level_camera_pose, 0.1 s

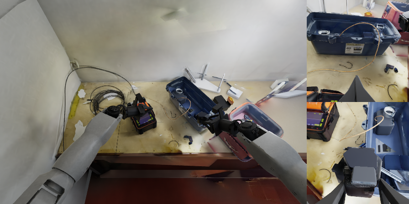R 274 696 384, -48 64 60, 80 4 60, 44. L -20 705 463, 87 34 35, 42 -15 -90, 0. Base. Head 0 54. Camera 913, -1 81 59, 100 1 0
R569674346452564560580504560044 L495676366587534535542485410000 B500500500 E500500

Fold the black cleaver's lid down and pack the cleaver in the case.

R579668347449561561578503563000 L487675370581537546552493415000
